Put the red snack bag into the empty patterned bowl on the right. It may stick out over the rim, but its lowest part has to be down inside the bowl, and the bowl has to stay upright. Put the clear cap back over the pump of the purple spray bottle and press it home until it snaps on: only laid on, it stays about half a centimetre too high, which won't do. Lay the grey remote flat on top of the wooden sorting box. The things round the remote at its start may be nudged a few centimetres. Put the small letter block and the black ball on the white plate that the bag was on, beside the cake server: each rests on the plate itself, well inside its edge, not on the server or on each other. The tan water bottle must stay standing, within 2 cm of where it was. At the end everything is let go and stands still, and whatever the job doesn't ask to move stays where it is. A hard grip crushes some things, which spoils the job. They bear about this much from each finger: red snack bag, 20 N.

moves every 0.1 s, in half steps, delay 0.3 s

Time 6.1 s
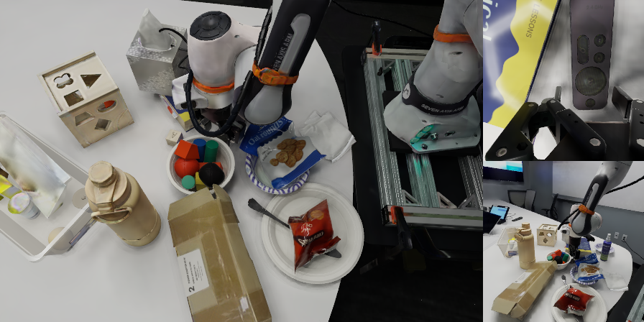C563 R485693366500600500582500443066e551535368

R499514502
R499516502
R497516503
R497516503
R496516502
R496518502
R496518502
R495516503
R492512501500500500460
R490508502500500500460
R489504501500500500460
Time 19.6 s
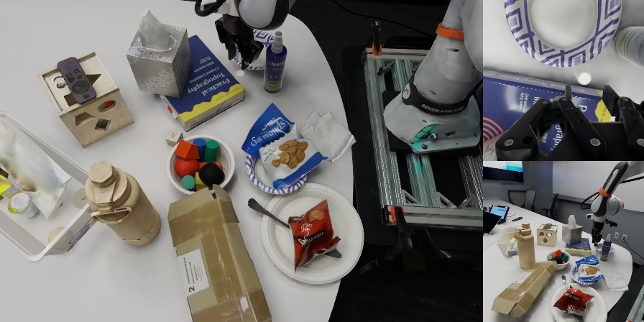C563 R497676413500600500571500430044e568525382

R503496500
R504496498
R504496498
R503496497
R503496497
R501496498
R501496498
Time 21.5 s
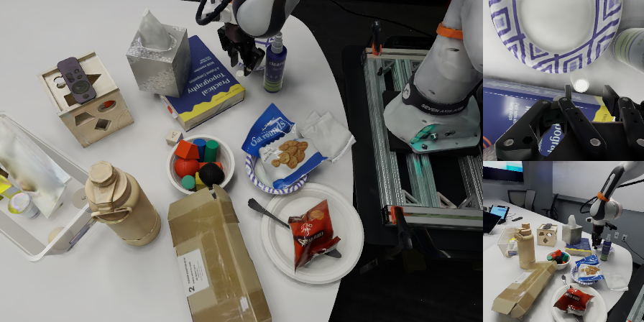C563 R499683412501600498571498430044e563527383

R489544509
R489534509
R489526509
R489520509
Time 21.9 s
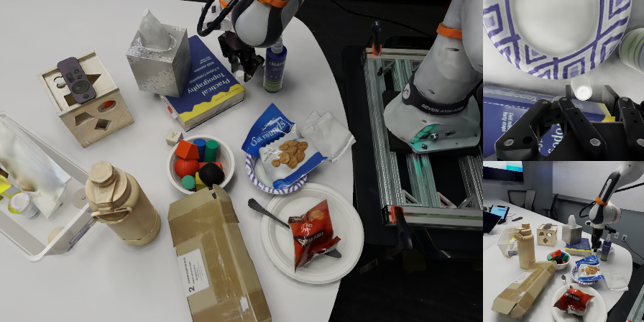C563 R499688412502600498571498430044e559530385

R491516508
R493514505
R497510503
R499506502
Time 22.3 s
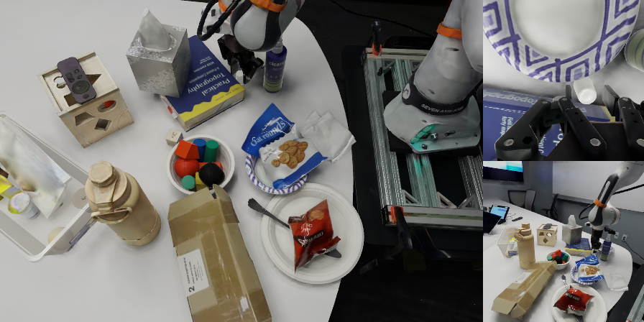C563 R498690413501600499571499430044e557532385

hold
hold
hold
hold
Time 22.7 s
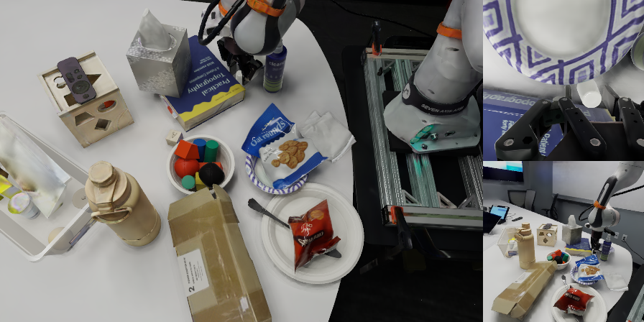C563 R498692413500600500571500430044e555533386

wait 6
R500498500500500500460
R500498500500500500460
R500498500500500500460
R500498500500498500469
R500498500500500500474
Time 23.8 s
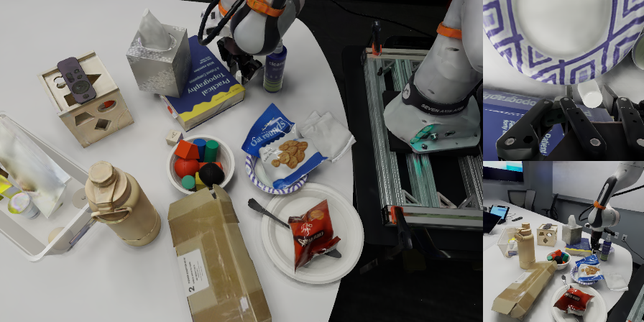C563 R497692413500600500571500430032e555533386

R500498500500500500474
R501488498500500500474
R501478498
R501464498
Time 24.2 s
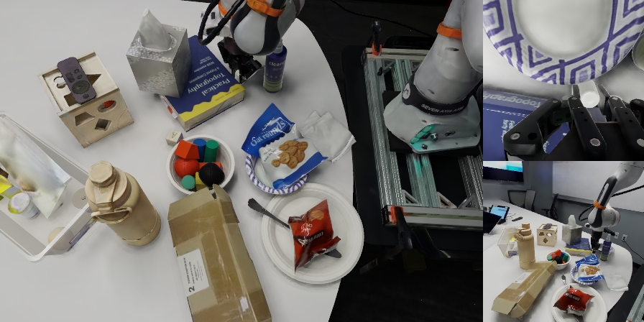C563 R497692413500600500572500430026e556532386

R504454498
R511442496
R515434497
R518408497
R520386496
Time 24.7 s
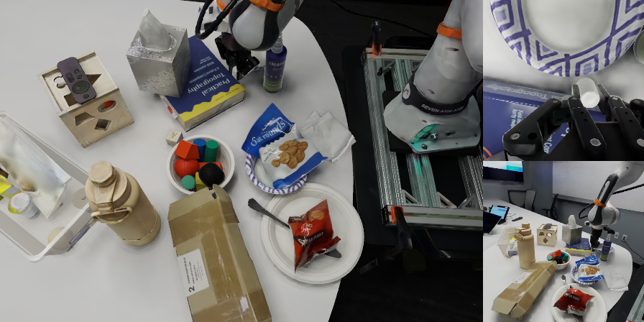C563 R495687413498600499571501430026e559530385

R526362494
R532346491
R542340489504504495490
R550338488504504495490
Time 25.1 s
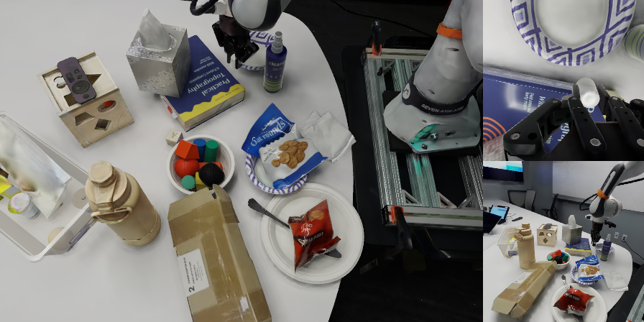C563 R494673414498600499573500431026e570524382

R563352486503504497490
R571366485503504497490
R587404485503506497490
R597438486504506495490
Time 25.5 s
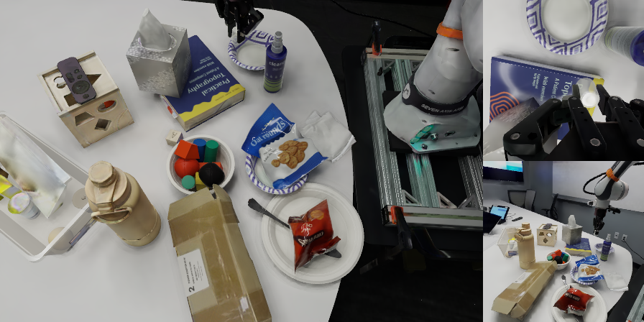C563 R497649413498600498573500432026e589518378

R608478485504506495490
R615506486504506495490
R599518490504506495490
R577522493505506497490
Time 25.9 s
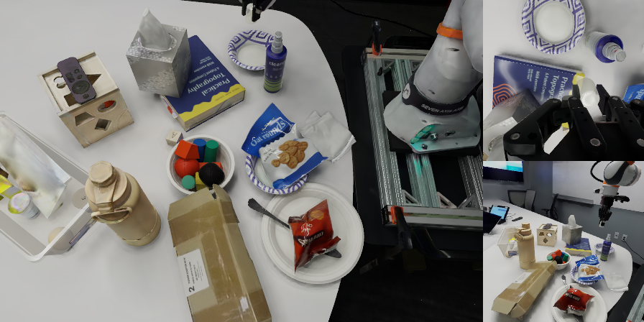C563 R507636410498600498573500432026e607516374

R548514499505504497490
R527508505507504498490
R515504510506506500490
R511504512506506500490
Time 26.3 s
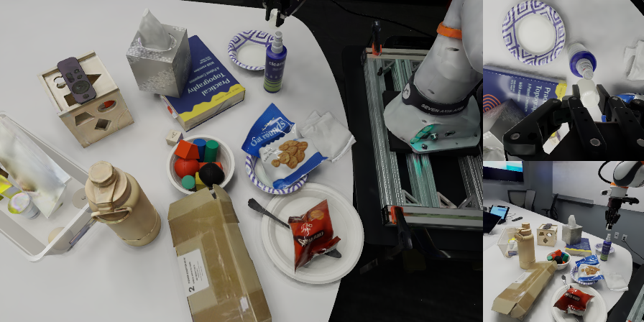C563 R518639407499600497573499432026e617517371

R508504512506506500490
R508504512506506500490
R506502508504504498490
R502502504
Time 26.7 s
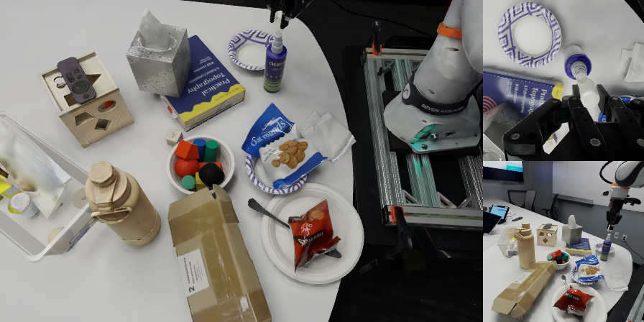C563 R519639408500600498573499432026e618517371

hold
hold
R498500496
R498500496
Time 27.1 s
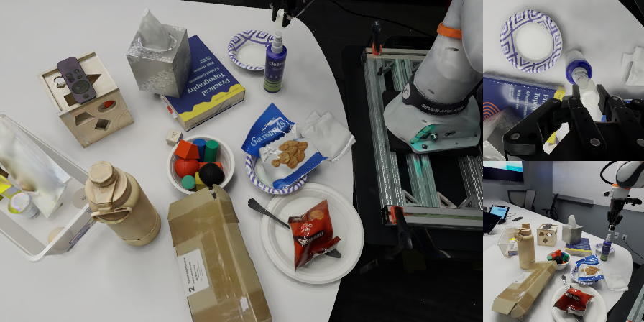C563 R520639409500600500571500430026e619518371

hold
hold
hold
hold
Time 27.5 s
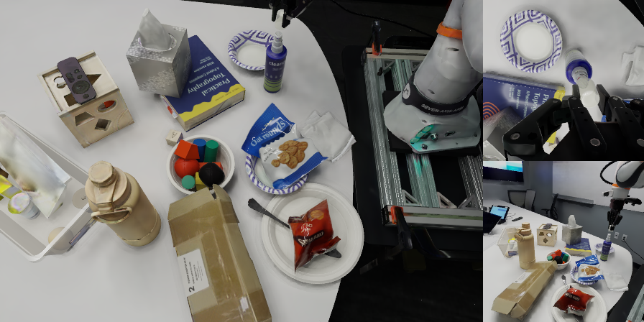C563 R520639409500600500572500430026e619518371

R500508500
R500514500
R500524500
R498532499
R497538500
R496540502
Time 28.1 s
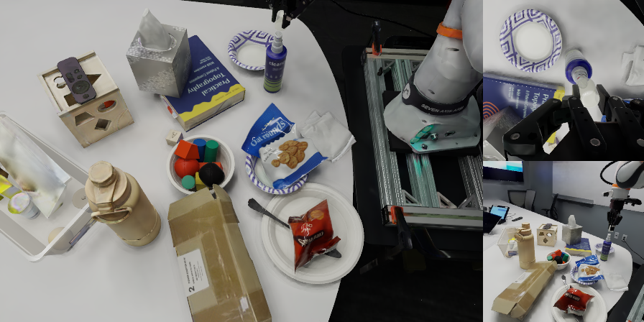C563 R520640408500600500572500430026e618517372

R497538503
R496534505
R497530503
R497528503
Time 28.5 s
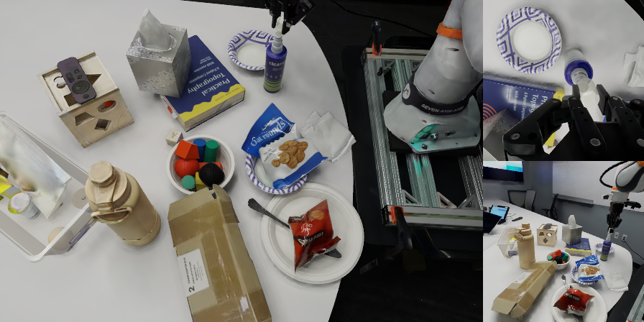C563 R520645408499600500572500430026e616517372

R497526503
R499526502
R500528503
R500528503
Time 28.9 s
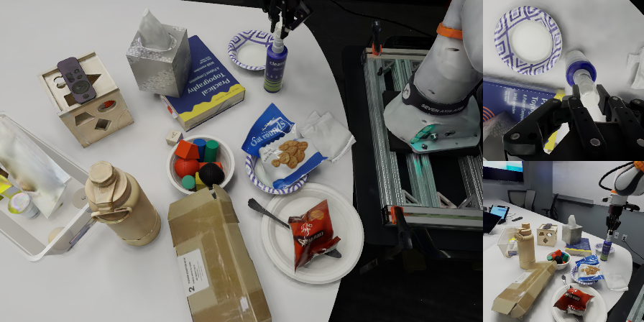C563 R520648408499600500572500430026e613517373

R500528503
R500526503
R500522503
R500520503
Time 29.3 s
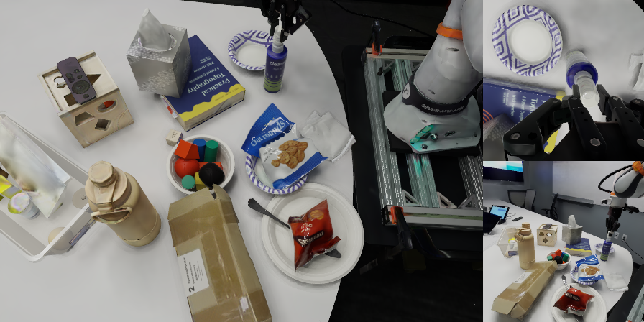C563 R520650408499600500572501430026e611516374

R500520503
R500520503
R500520503
R500520503
R500518503
R500516503
R502510501
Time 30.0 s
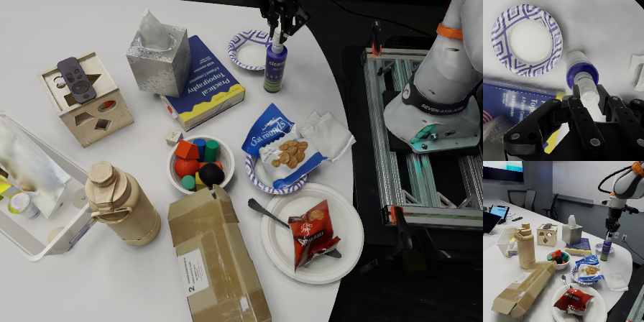C563 R520651408499600500572501430026e610516374

R502510501
R502510501
R502510501
R502510501
R502510501
R502510501
R502510501
R502510501
R502510501
R502510501498500499526
R502510501498500499526
R502510501498500499526
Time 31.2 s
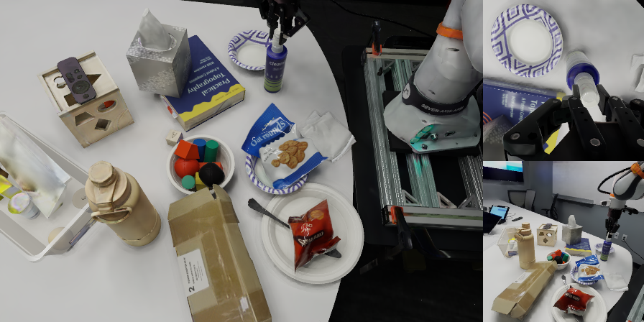C563 R520652408499600500572501430026e609516374

R502504501498500499518
R497496500499500502509
R494488500
R494486500
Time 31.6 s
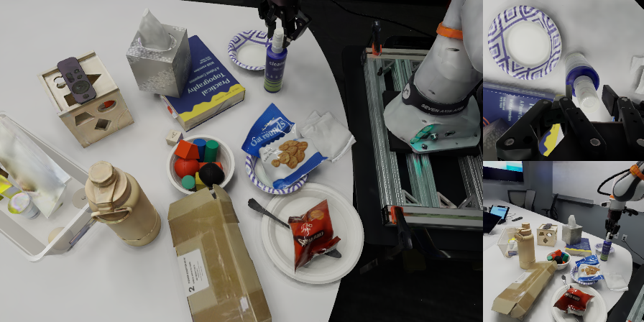C563 R521654408501600500571499430052e608516375

R496488499
R498488499
R500492497
R501494498
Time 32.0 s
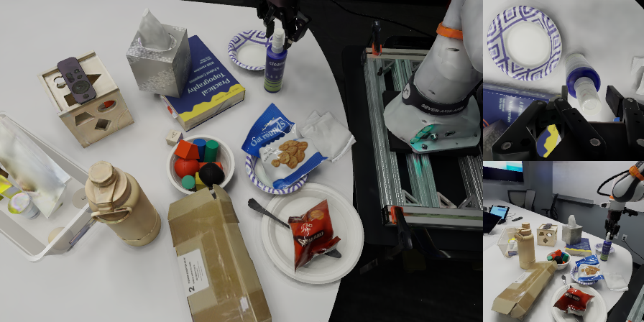C563 R520654409500600500571500430052e607516375

R504498498
R507500498
R507502498
R507502498
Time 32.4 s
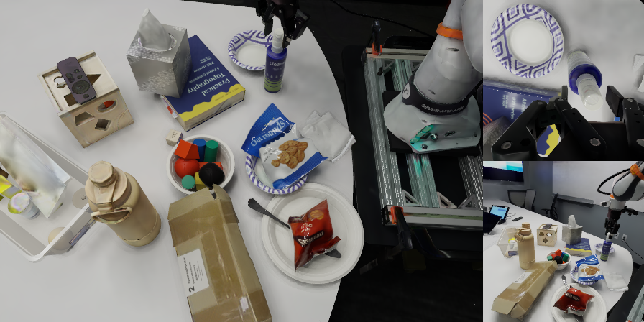C563 R519653409499600500571501430052e608516375

R506502500
R506500500
hold
hold
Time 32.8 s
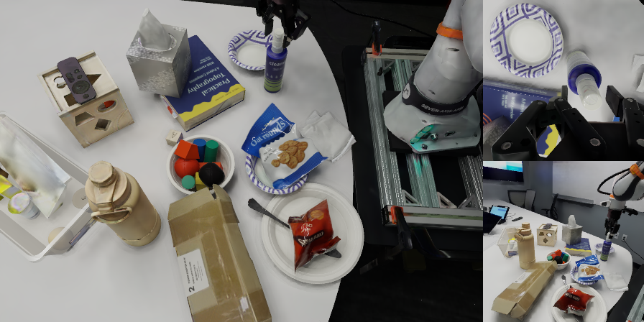C563 R520653408499600500571500430052e608516375

hold
hold
R500490500
R500480500
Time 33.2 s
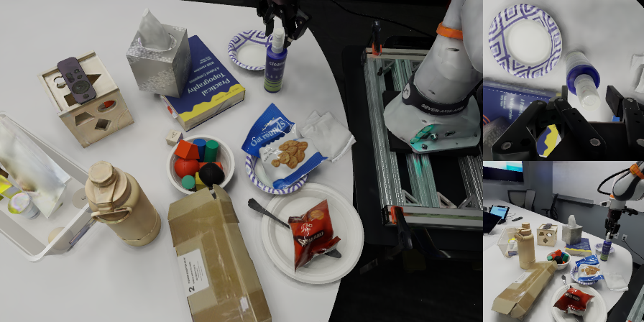C563 R520653408500600499571500430052e609516374

R500462500
R499446502
R497436497
R497434492503498500500
R499448462503492500500
R502462433503488500500
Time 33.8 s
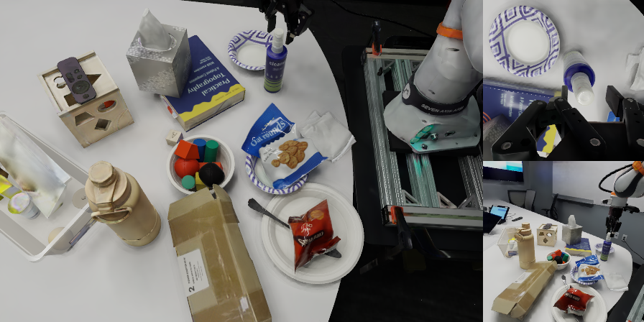C563 R521647408500600498571499430052e614517373

R508480390503480500537
R514492359503474500537
R521502335504468501534
R525506328504464501525
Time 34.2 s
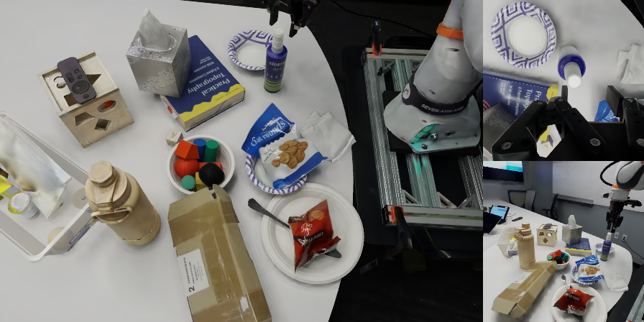C563 R522640401500600498576499435055e622518371

R527512328503462503516
R528518331503460503507
R526526332503458503500
R522534334503456503500
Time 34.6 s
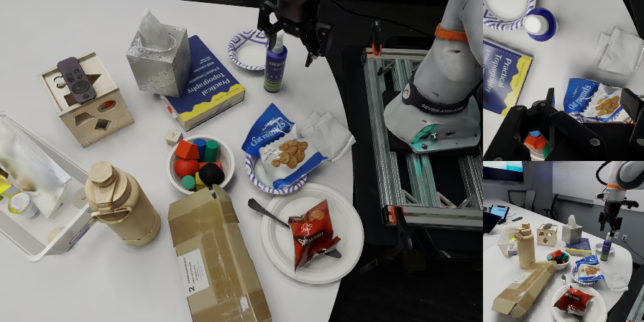C563 R525641376501600499588499452090e629520372

R516544334502456504500
R514554335502456504500
R514566335500456503500
R512574333502458501500
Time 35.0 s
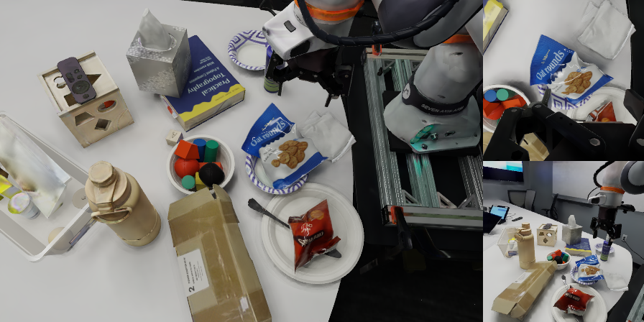C563 R530644352501600499597499476089e630521375

R511582332501460498500
R509584328501464498500
R507584336500470497500
R507584345498476496500
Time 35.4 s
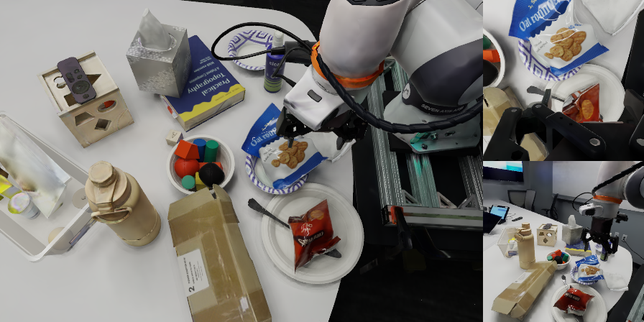C563 R534653330499600500600501501089e619518374

R503586378498484496500
R498586408500492497500
R494578439
R495568456
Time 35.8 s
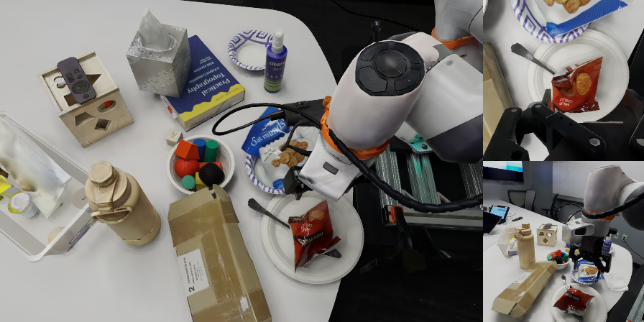C563 R536662311500600500599500517089e602517365

R495548466
R494530471
R493518475
R491512477
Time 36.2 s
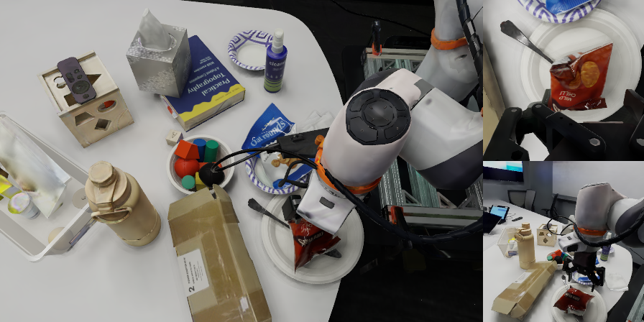C563 R537671306501600501598498519089e591518359

R493510478
R496510480
R499510486
R502506491
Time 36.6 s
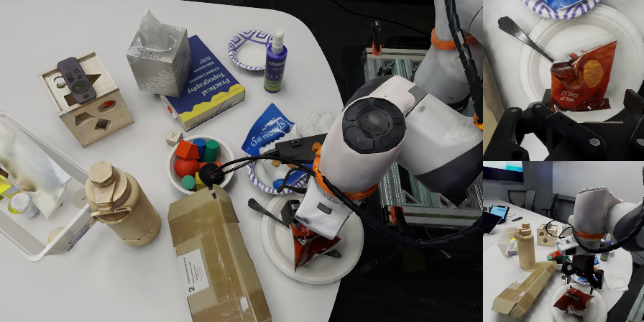C563 R536672305501600501598499519089e587519357

R501502496
hold
hold
R500498503
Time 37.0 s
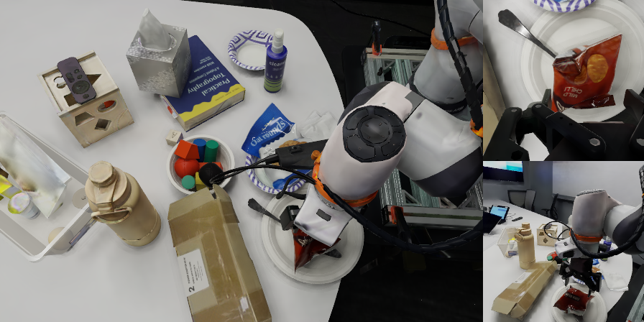C563 R536674303501600500598499518089e586519356

R500498503
R500498503
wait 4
R502506504
R502514504
R502524504
R503536505
R503544505
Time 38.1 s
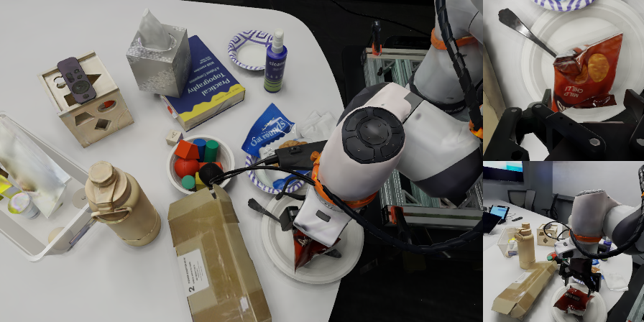C563 R535674303500600500598500518089e585520356

R503548505
R502548504
R500548503
R499546502
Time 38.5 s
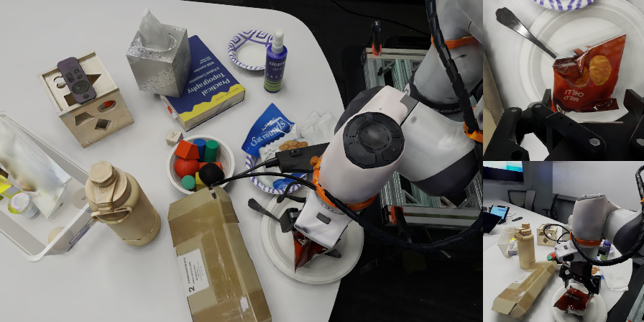C563 R536678303500600500598500518089e581521355

R498544499
R498540496
R498538493
R497530495
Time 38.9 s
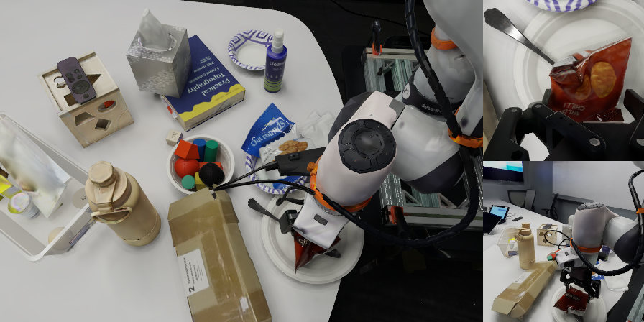C563 R536683304500600500598500518089e576523352

R497522495
R495516496500500500495
R495512496500500500495
R495510496
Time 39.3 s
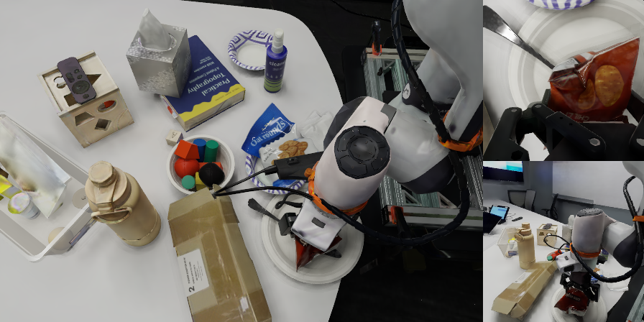C563 R536687304500600500598500518089e572525351

R497510497
R497508497
R497506497
R498504499
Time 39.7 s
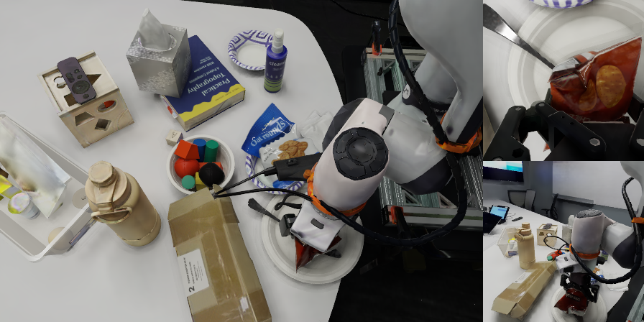C563 R536687304500600500598500518084e571526350

hold
hold
hold
hold
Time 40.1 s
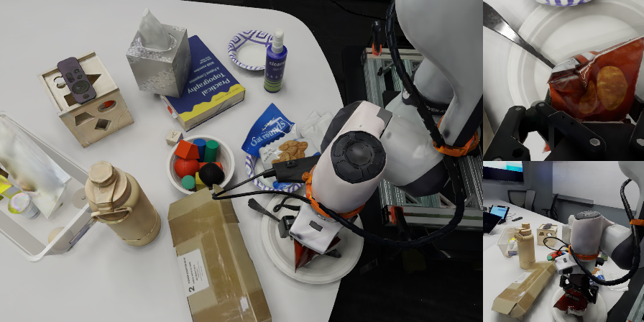C563 R536688304500600500598500518084e571526349

hold
R500490500
R500482500
R500472500
R502462501
R503452505
R504448511
R504440530
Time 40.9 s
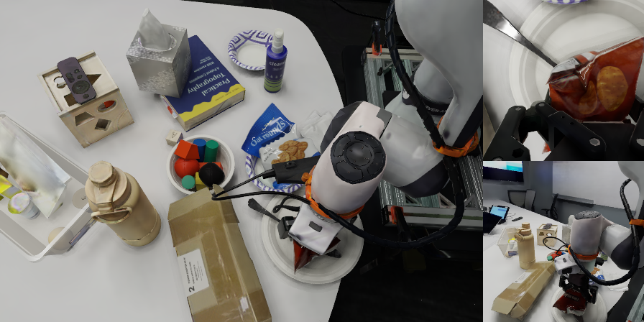C563 R535687302500600499598500518084e571526349

R502436547
R499422584506498500500
R494412614507500501500
R490400642507500504500
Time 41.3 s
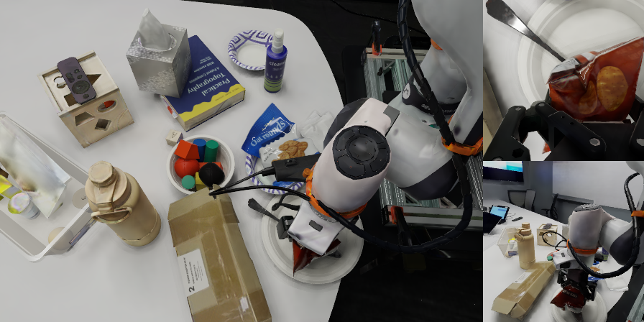C563 R534681302500600498599501516084e577523353

R489392660507502504500
R490390671506502505500
R491392672506504505500
R495396670505504504500
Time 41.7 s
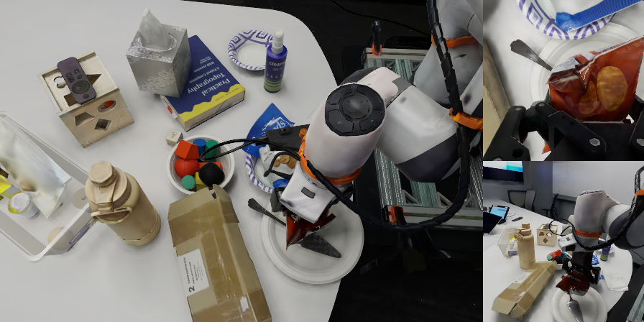C563 R529671317499600501599501514084e591518361

R496402666505504504500
R495408668506504505500
R494412669506504505500
R494420669506504505500
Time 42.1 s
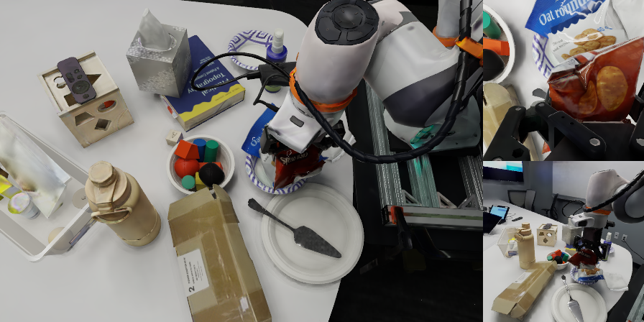C563 R524656341497600504600503509084e610517371

R492424668506504505500
R493430666506502505500
R490432664507502504500
R486434665507504504500
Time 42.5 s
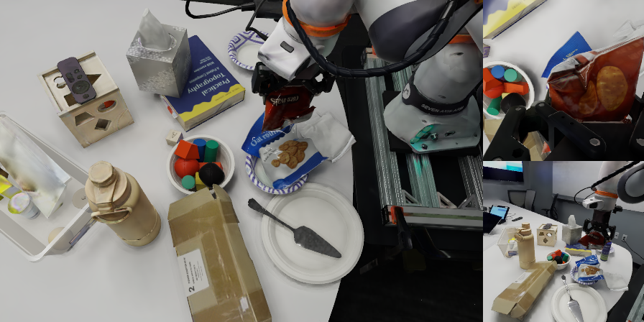C563 R520644365493599507600507504084e625519374

R482438664507504501500
R481446666507504501500
R479454667506502500500
R478480666505502497500
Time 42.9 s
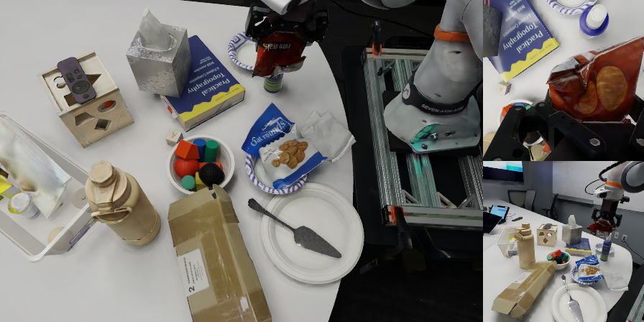C563 R516635390488599511599512500084e631521374

R476502665505502497500
R474542647505502497500
R472572630
R476614601505500497500
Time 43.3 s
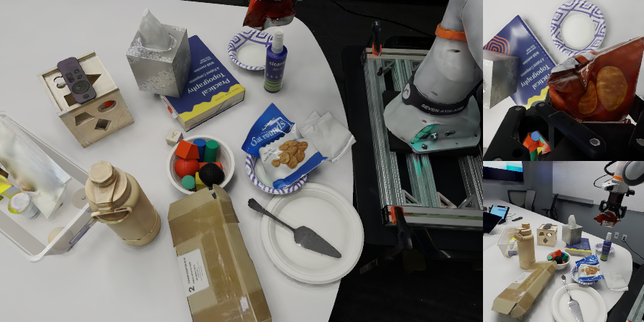C563 R513629414486598514599515495084e626520374

R480642581505500497500
R487652555505498497500
R494650537505498497500
R499632523503496497500
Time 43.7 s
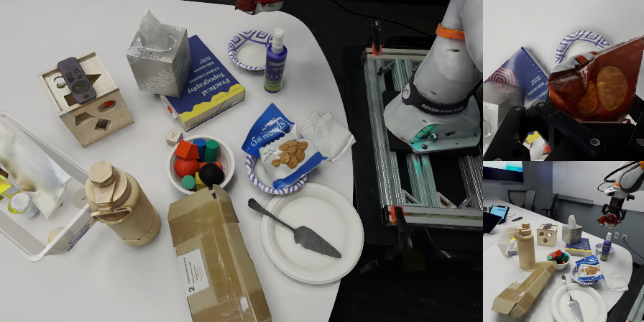C563 R509641430485597517598517492084e609517378

R504614514
R503584508
R502562507
R500534506
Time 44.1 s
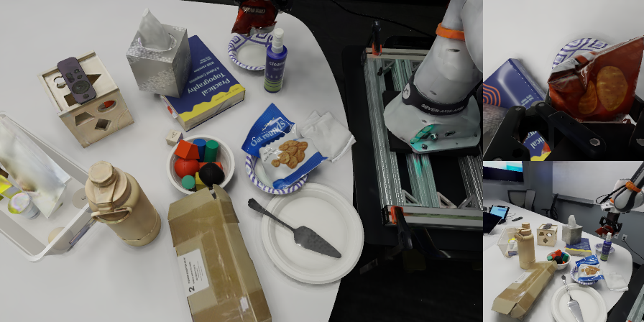C563 R508662434486597519598516492084e588518383

R497514503
R494502500
R496498499
R497498497
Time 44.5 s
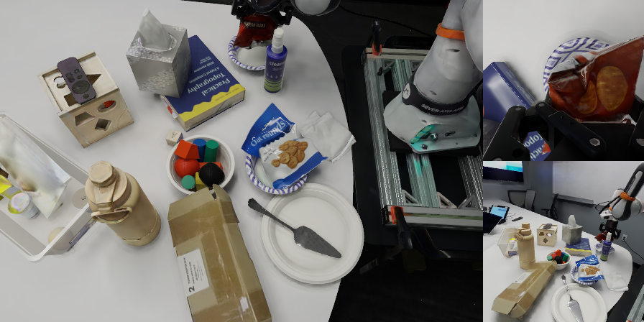C563 R509670435487597519599515492084e579521384

R497498497
hold
hold
hold
